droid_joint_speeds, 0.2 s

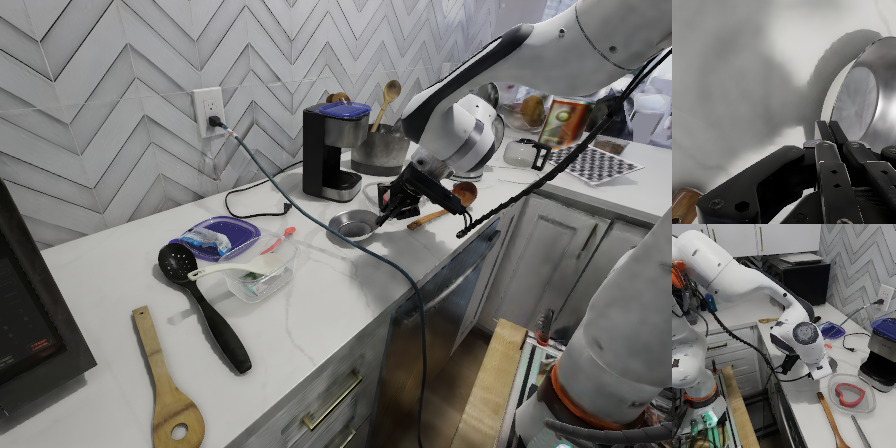R joints -13 -9 -13 -146 47 146 -7, 474 -166 44, 43 27 -86, 73 47 50, 3. Camera 157 495 478, 48 -70 -53, -80 -59 5

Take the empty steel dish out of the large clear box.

[0.01, 0.00, 0.00, 0.00, 0.01, 0.00, -0.01, 1.00]
